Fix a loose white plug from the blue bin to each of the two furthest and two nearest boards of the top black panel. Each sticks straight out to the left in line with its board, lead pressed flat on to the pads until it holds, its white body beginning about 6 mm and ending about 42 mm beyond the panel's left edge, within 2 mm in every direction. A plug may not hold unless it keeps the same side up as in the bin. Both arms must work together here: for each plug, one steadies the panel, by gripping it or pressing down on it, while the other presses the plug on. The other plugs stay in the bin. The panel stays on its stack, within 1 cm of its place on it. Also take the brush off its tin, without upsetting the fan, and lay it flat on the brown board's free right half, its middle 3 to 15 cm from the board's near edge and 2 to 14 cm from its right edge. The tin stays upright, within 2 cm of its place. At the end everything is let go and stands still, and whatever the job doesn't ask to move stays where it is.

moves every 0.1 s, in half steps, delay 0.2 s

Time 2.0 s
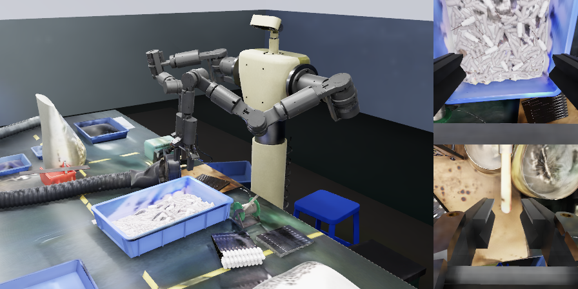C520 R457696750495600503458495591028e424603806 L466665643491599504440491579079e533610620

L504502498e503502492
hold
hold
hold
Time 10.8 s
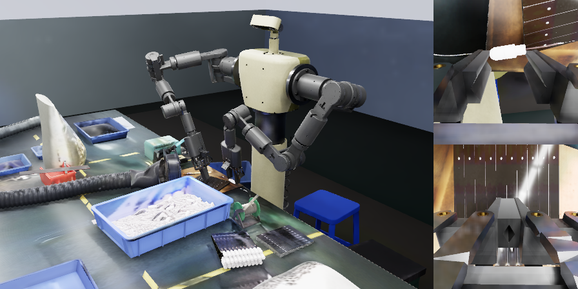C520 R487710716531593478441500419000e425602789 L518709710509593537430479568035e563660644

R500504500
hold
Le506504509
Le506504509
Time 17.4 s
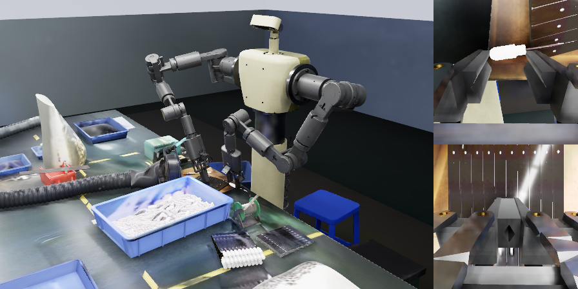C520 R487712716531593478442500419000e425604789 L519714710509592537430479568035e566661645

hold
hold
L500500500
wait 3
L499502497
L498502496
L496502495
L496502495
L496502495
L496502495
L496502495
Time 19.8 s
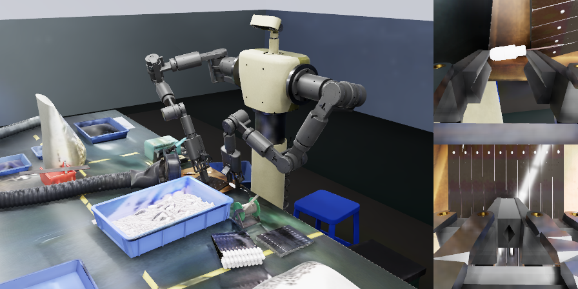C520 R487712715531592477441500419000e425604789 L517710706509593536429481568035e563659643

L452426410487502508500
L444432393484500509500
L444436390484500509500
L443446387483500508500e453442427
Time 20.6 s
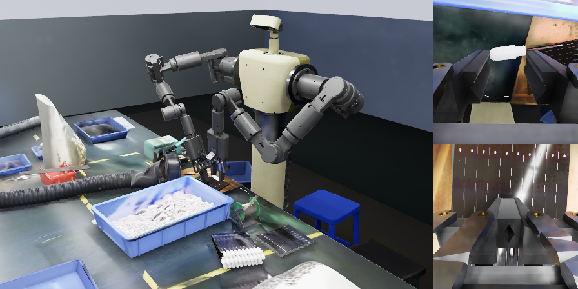C520 R487712715531592477441500419000e425604789 L495687664497599515431487571035e548642623

L441528383484498509500
L457558413488498507500
L471580442492500504500e523516472
L488576471
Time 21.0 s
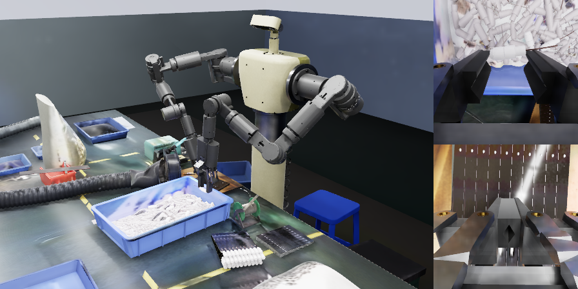C520 R487712715531592477441500419000e425604789 L484693644491599505431490572035e548639614

L497560486497500501500
L499532497
L500508500
hold
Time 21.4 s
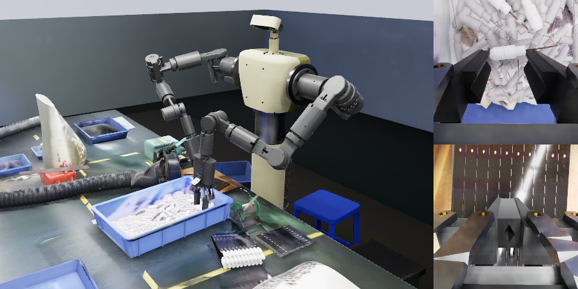C520 R487712715531592477441500419000e425604789 L483706639491600503430492571035e551642611

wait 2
L500502500
L500504500
L500506500
L500506500
L502504501
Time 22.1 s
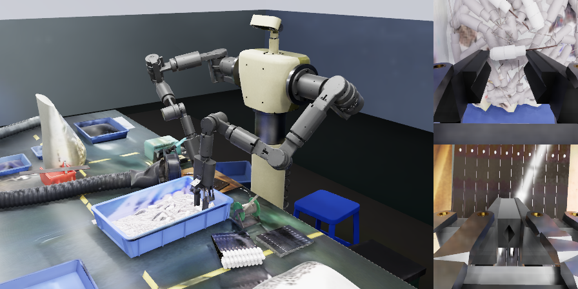C520 R487712715531592477442500419000e425604789 L483707639491600503431492572035e552642612

L502504501e504512512
L500506500e504512515
L499506502
L500506500
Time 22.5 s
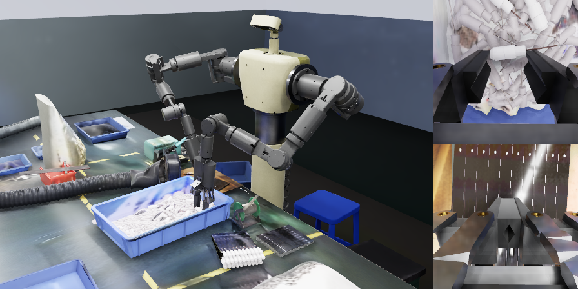C520 R487712715531592477442500419000e425604789 L483708639491600502431492572035e552643613

L500506500
L502506501
L500500500
L500500500
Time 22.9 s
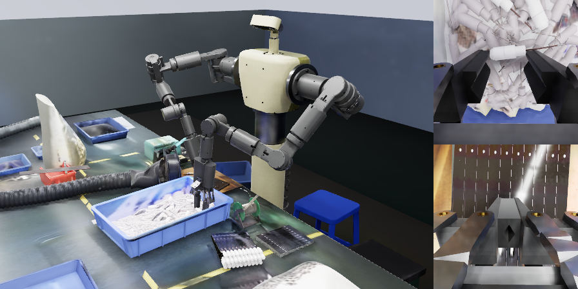C520 R487712715531592477442500419000e425604789 L483708639491600502431492572035e552644613

L500500500
L502498501
L503496499
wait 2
L500500500500500500514
L500500500500500500512
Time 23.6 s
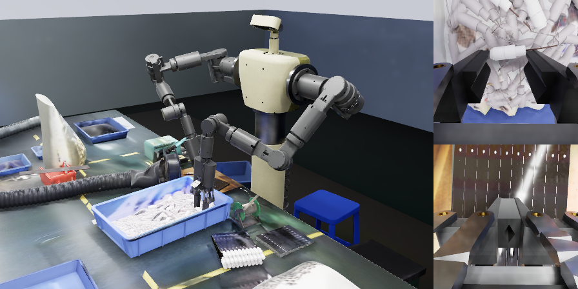C520 R487712715531592477442500419000e425604789 L483708639491600502431492572035e553644613

L500502500500500500509
hold
hold
hold
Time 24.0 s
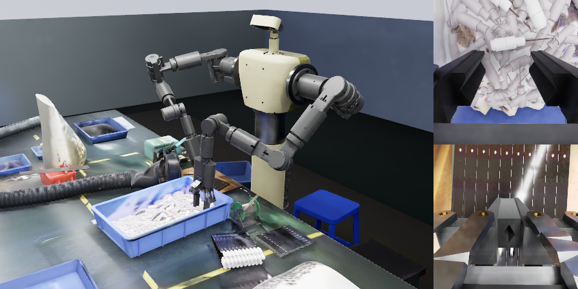C520 R487712715531592477442500419000e425604789 L483708639491600502431492572045e553644614

hold
L500488500
L500476500
L500454500
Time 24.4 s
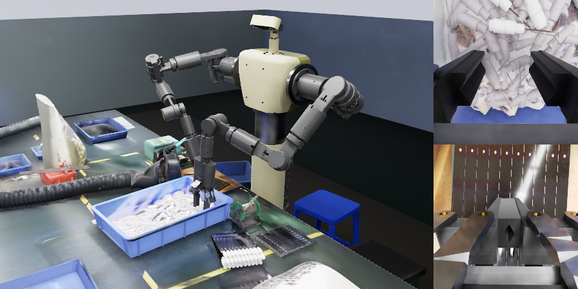C520 R487712715531592477442500419000e425604789 L483707639491600502431492572045e552643613

L499438502
L497462501
L500490500
hold
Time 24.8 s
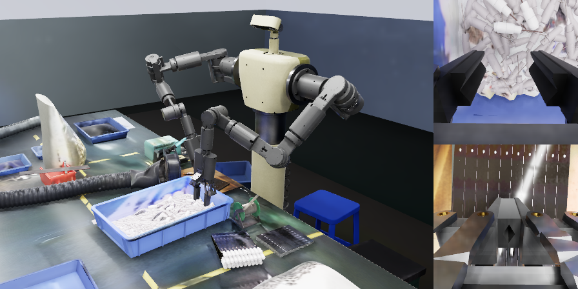C520 R487712715531592477442500419000e425604789 L483698639490600502431492572045e550641613

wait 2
L494500494496526499500
L489502488488550499500
L483500482484568499500
L481500478482580498500
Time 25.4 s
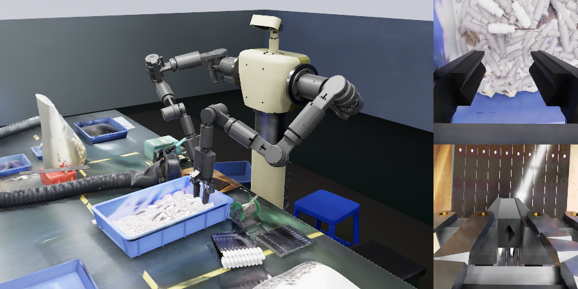C520 R487712715531592477442500419000e425604789 L482698638491600499453496588045e548637611

L478500476483582496500
L481500475482582495500e488484507
L481500475481582492500e489492517
L482502476482580490500
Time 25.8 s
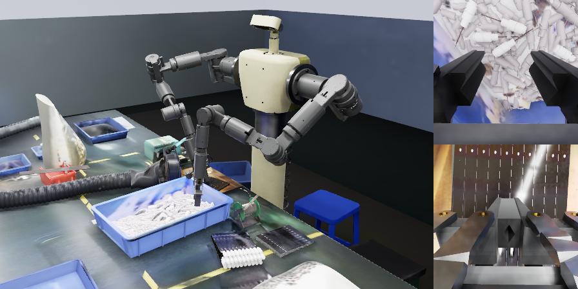C520 R487712715531592477442500419000e425604789 L478698633491599492507509599045e545631609

L480500479483580489500
L481500478482582488500e488486511
L480500477483582486500e489494519
R500500500 L480502479482580483500
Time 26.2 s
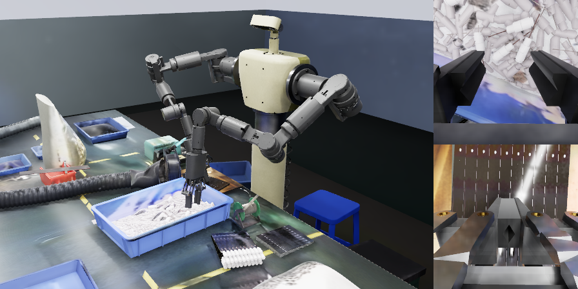C520 R487712715531592477442500419000e425604789 L474699628491598483565518573045e542627610

L481500478482578483500
L481500478482580481500
L480502477481580478500e489496524
L480504479483578479500e491502528
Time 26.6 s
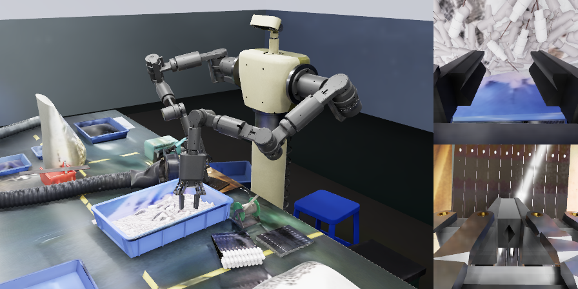C520 R487712715531592477442500419000e425604789 L470699622492596474599511510045e539624614

L483510482485566480500
L485510483486558481500
L490518486490542486500
L493528493494526491500
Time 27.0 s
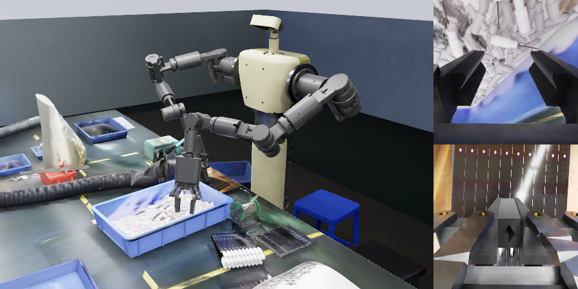C520 R487712715531592477442500419000e425604789 L466702619492594467592495462045e538623617

L498520499498512496500
L499504502e502512511
Le501508510
hold
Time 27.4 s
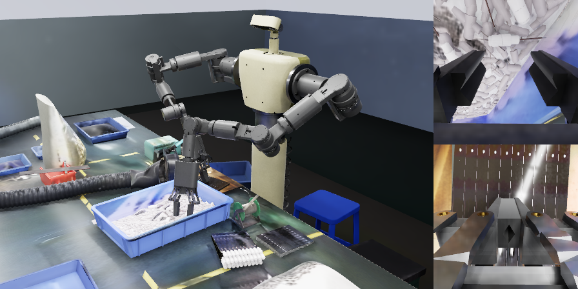C520 R487712715531592477442500419000e425604789 L466705618491594466589492455045e538624619

hold
hold
L500508500500498500500
L501516503
L501518506501498498500
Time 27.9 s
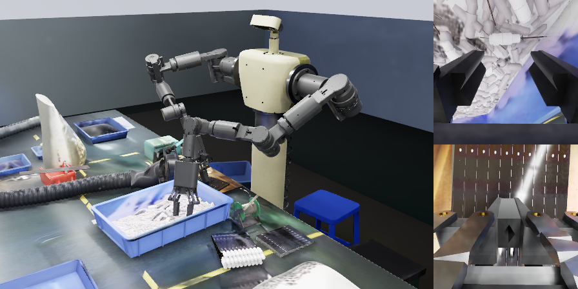C520 R487712715531592477442500419000e425604789 L466705618491594466589492455045e538626620

L501512503e504522529
L499512502e507528529
L503520502
L502520501
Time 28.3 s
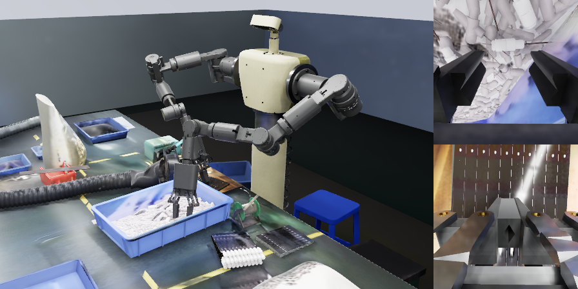C520 R487712715531592477442500419000e425604789 L466709618492594466590492456045e539628623

L500512500
L500508500e503512517
L499508502e504514519
L501506503500498500495
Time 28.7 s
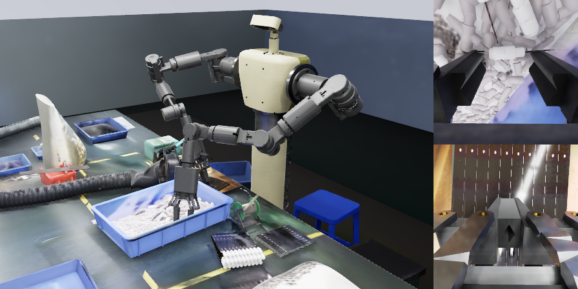C520 R487712715531592477442500419000e425604789 L465711618492594466589492456045e539630625

L500502500500500500495
L500500500500500500495
L502502501500500500494
L501502503500500500495
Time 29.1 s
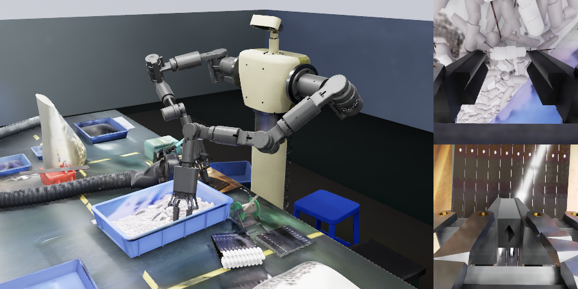C520 R487712715531592477442500419000e425604789 L465711619491594466590493456040e540631627

L502502501500500500494
L502502501500500500494
L501502503501500498495
L502500501501500498494
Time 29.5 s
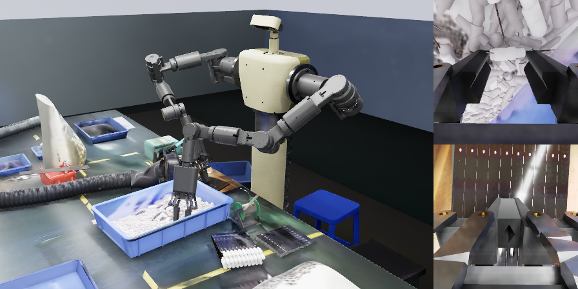C520 R487712715531592477442500419000e425604789 L464710619491594466590493456035e540631627

L502500501500502500507
hold
hold
hold
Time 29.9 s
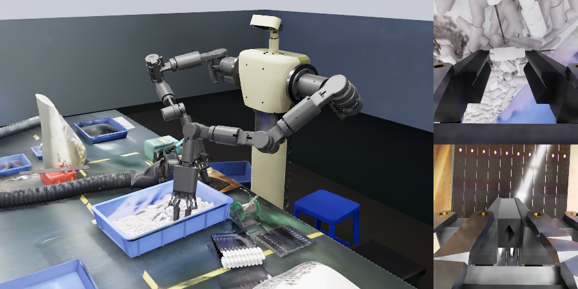C520 R487712715531592477442500419000e425604789 L465710620491594466589493456035e540631627

hold
hold
L500500500500500500505
L500498500
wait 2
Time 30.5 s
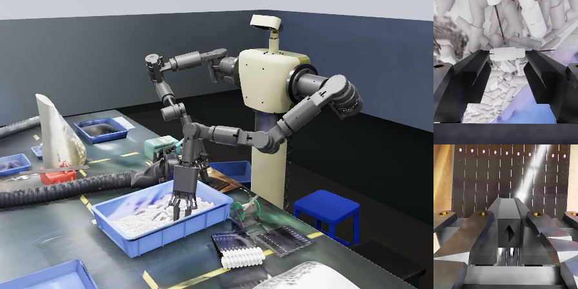C520 R487712715531592477442500419000e425604789 L465710620491594466589493456035e540631627

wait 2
R500502500
hold
L509468516505486503500
R499500502 L519436532510472507500
L533432558515448513500
L545442581522428517500
L549448588523424516500
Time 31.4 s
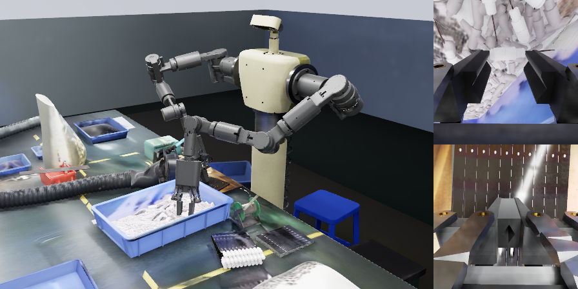C520 R487712715531592477442500419000e425604789 L470701625494595471598500479035e540632627

L550450587523422513500
L550456587522422507500
L550462587521424505500
L549474588519424503500
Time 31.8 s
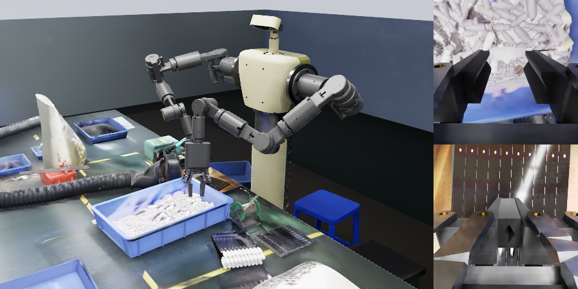C520 R487712715531592477442500419000e425604789 L482690647499599488588507547035e541633628

L549488588521422502500
R500500500 L552496588518422498500
L552500588519422493500
L549510588518422491500
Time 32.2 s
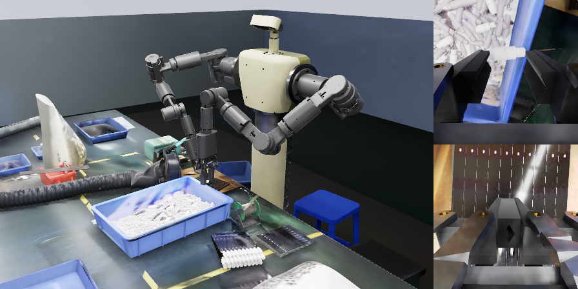C520 R487712715531592477442500419000e425604789 L492687663501600501551499586035e541635629

L551518590517422490500
L551528590514424486500
L552538588517424482500
L552542588516422480500
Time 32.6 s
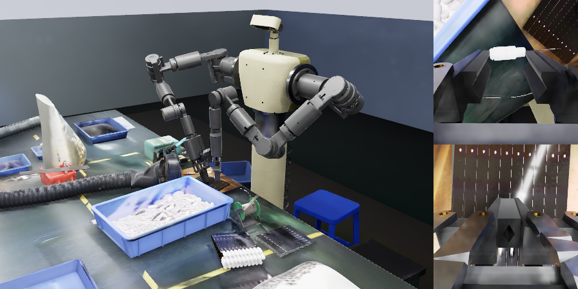C520 R487712715531592477442500419000e425604789 L504692684506598517484484597035e547643633

L551544590516422477500
L546542582516432477500
L542540574516440477500
L530542552508456481500
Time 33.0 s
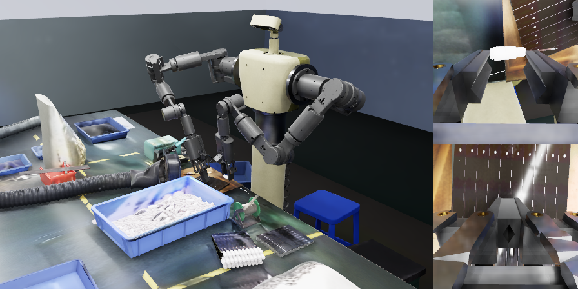C520 R487712715531592477442500419000e425604789 L513700700509595531437481576035e554652638

L520544535499472487500
L509532516496486495500
L502516504
R502500501 L498508499
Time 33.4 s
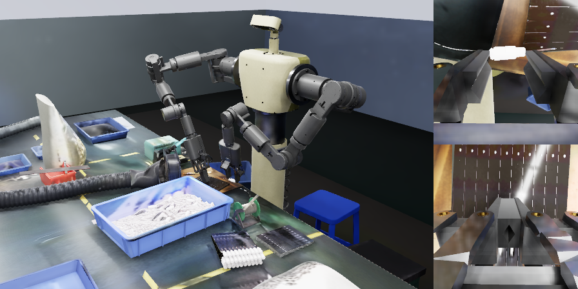C520 R487712715531592477442500419000e425604789 L518707709510593535419487558035e561658643

L497506501
hold
hold
hold
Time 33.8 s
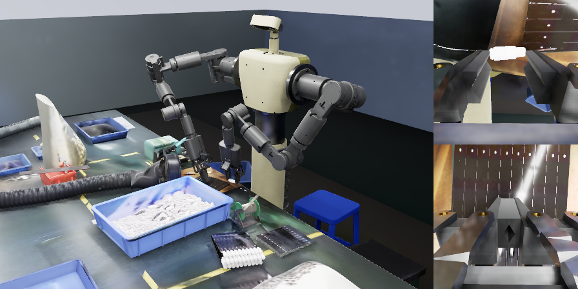C520 R487712715531592477442500419000e425604789 L517708709510593536419486558035e561658643

hold
L497500493498504499500
L497500486498506499500
L498504492
L499508497
L500508500
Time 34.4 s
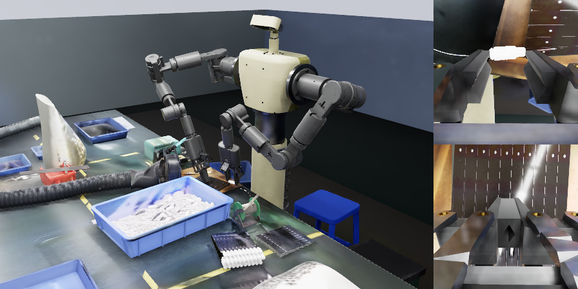C520 R487712715531592477442500419000e425604789 L517709707511593535421487560035e561658643

L500508500
L500504500
hold
hold
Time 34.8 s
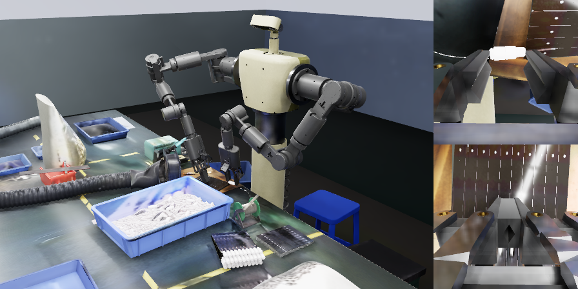C520 R487712715531592477442500419000e425604789 L517710708511593535421487560035e561658643

hold
L501502498
hold
L500504500
L500504500
L500504500
L500506500
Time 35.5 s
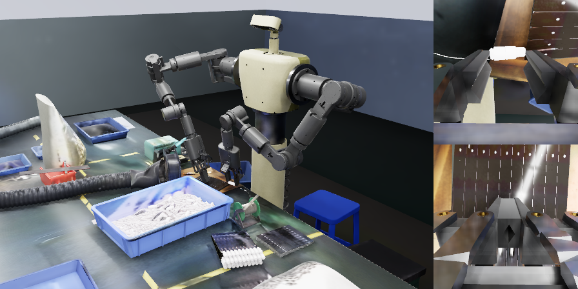C520 R487712715531592477442500419000e425604789 L517710708511593535421487560035e561658643

L501506498
L501506498
L500506500
L500504500
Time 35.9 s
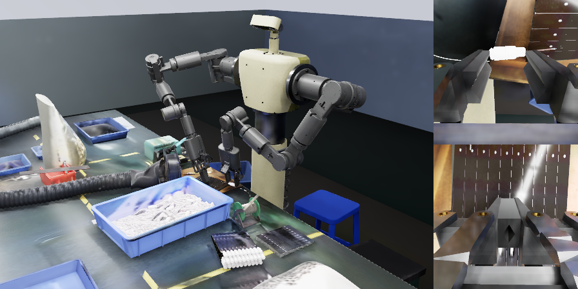C520 R487712715531592477442500419000e425604789 L517711707511593535421487560035e561658643

L500504500
L500504500
L500504500e505504511
L500506500e507504512
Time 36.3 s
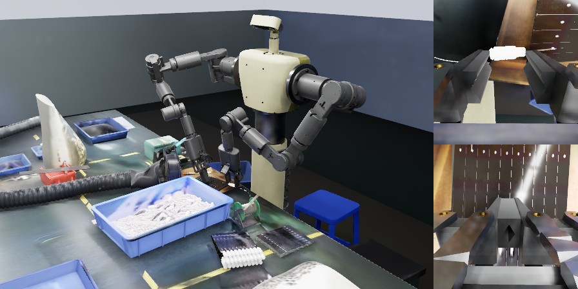C520 R487712715531592477442500419000e425604789 L517712707511593535421487560035e562659643

L500500500
L500500500
hold
hold
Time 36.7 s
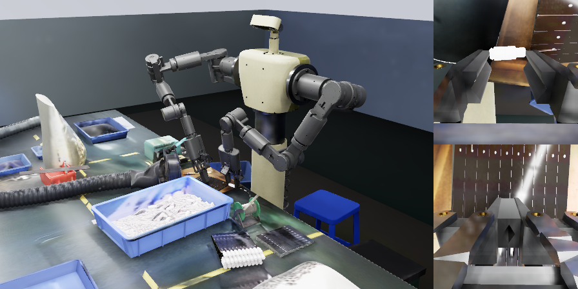C520 R487712715531592477442500419000e425604789 L517713707511593535421487560035e562659644

L500500500500500500514
L500500500500500500510
L500500500500500500508
hold
hold
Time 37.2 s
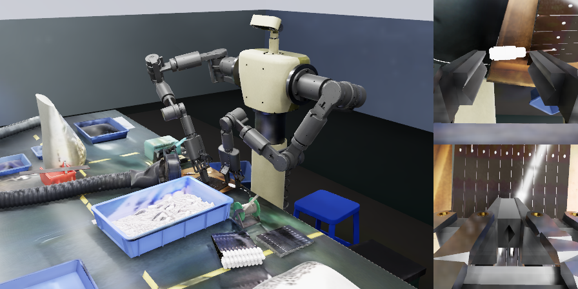C520 R487712715531592477442500419000e425604789 L517713707511593535421487560044e562659644

hold
L500504500
L499508502
R499502502 L499506502
hold
L500488500
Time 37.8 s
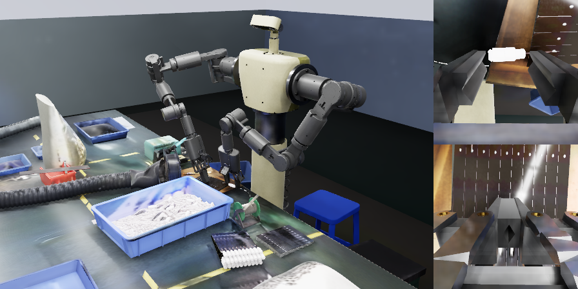C520 R487712715531592477442500419000e425604789 L517714708511593535421487560044e563659644

L500478500
L500472500
L500466500
L498478499
